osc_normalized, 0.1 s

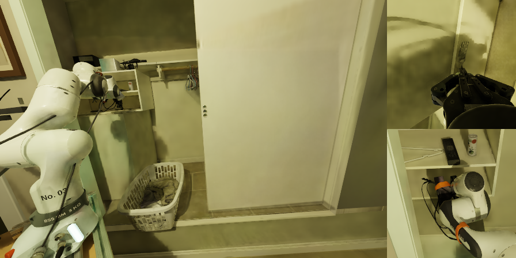R 765 -438 849, 62 -33 -71, 60 -40 70, 5. Camera -592 -87 861, 70 -68 -23, -71 -70 -8

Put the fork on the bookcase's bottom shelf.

[0.017, -0.011, -0.007, -0.004, -0.005, 0.000, 1.00]
